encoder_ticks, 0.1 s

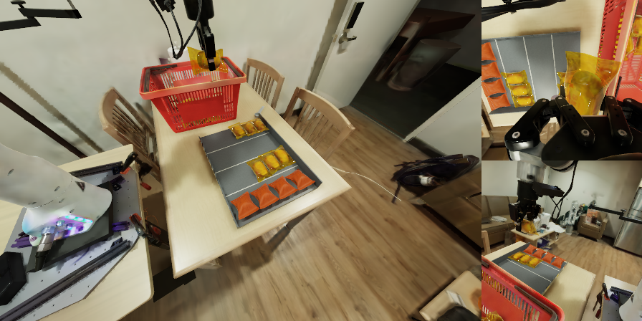R joints 22 1 -10 -111 1 115 21, 561 121 381, 4 2 -100, 14 99 2, 48. Camera 385 -421 575, 29 53 -80, 88 -48 -1
2297,2055,1934,780,2054,3354,2285,48

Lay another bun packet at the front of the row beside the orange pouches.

2266,2063,1906,687,2011,3445,2498,48
